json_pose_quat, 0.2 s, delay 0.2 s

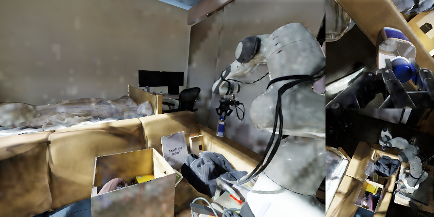R 485 -489 412, 0 0 -100, 71 70 0, 30. Camera -33 455 766, 81 -51 -27, -53 -85 1
{"arm": {"position": [0.485, -0.489, 0.412], "rotation": [0.002, 0.387, 0.922, 0.001], "gripper": 0.030}}

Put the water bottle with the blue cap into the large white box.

{"arm": {"position": [0.483, -0.484, 0.461], "rotation": [-0.001, 0.383, 0.924, 0.000], "gripper": 0.000}}
